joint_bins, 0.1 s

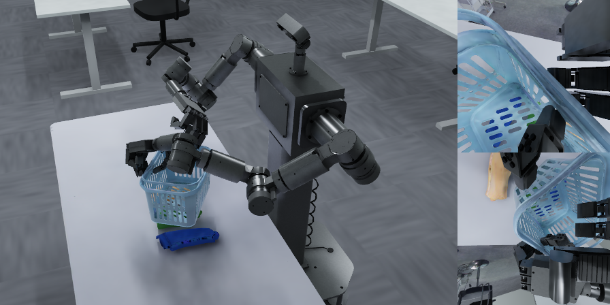R joints -56 75 -133 114 93 -50 98, 385 -74 292, 43 23 -87, -25 -90 -36, 76, tips -59 -50 146, -82 -138 145, -57 -155 143, -6 -90 65. L joints -143 -106 -78 60 -39 -67 -117, 530 4 225, -7 40 -91, 77 -56 -31, 0, tips -57 99 109, -54 107 107, -23 105 98, -11 105 33. Torso joints 0. Base. Camera 739 1411 1276, -27 -78 -56, -94 33 0

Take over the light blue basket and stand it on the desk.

121 130 127 123 127 128 120 138 128 125 127 130 132 127 130 132 127 128 128 128 128 128 128 128 128 128 128 0 128 128 128 128 128 128 128 128 128 128 128 128 128 128 128 128
